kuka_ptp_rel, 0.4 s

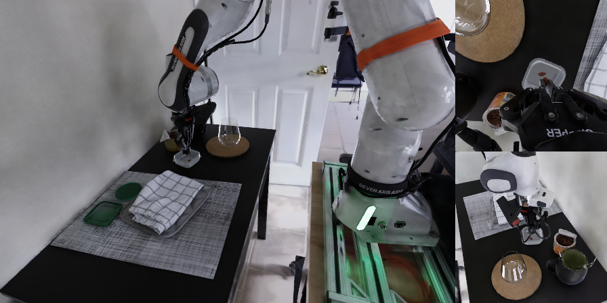R joints -9 29 -6 -121 8 154 -27, 575 -147 57, 7 1 -100, -10 100 0, 10. Camera 170 510 521, 29 -79 -54, -95 -31 -5

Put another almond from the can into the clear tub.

PTP_REL {A1 -0.59, A2 1.41, A3 0.57, A4 0.52, A5 0.25, A6 1.00, A7 -0.30}
GRIP(24.0)
